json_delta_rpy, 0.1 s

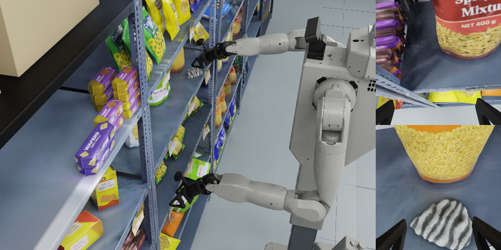R 695 -438 82, 79 -20 -58, -25 -97 -1, 72. L 598 280 -225, 78 6 -62, -3 -99 -14, 89. Base. Camera 119 1714 1294, 23 -77 -59, -96 -28 0

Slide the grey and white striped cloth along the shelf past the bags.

{"right": {"position": {"x": -15.2, "y": 3.0, "z": -0.3}, "rotation": {"roll": 0.1, "pitch": 0.1, "yaw": 0.0}, "grip": 0.92}}
